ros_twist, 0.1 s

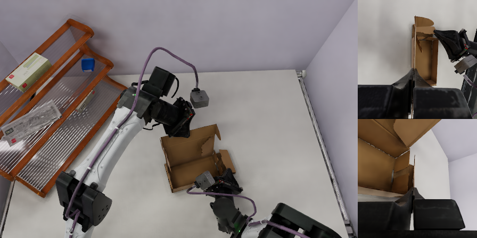R 304 -171 52, 97 -2 -22, 16 -62 77, 1. L 392 -36 182, -3 -73 -68, -93 -23 29, 2. Camera 58 13 918, 46 -3 -89, -4 -100 1

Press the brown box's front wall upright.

right_twist: {linear: {x: 0.003, y: 0.004, z: 0.000}, angular: {x: -0.01, y: -0.01, z: 0.04}}
right_gripper: {position: 0.000}
left_twist: {linear: {x: 0.000, y: 0.000, z: 0.000}, angular: {x: 0.00, y: 0.00, z: 0.00}}
left_gripper: {position: 0.000}
